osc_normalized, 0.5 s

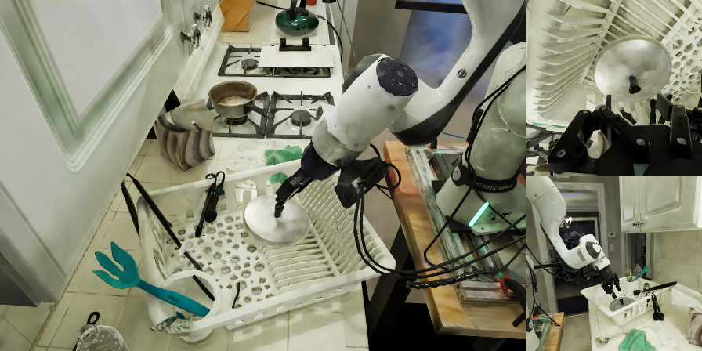R 447 110 131, 40 -16 -90, 62 78 13, 67. Camera 474 644 684, 4 -73 -68, -100 -6 0

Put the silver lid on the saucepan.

[0.001, -0.001, 0.002, 0.000, 0.000, 0.000, -0.55]
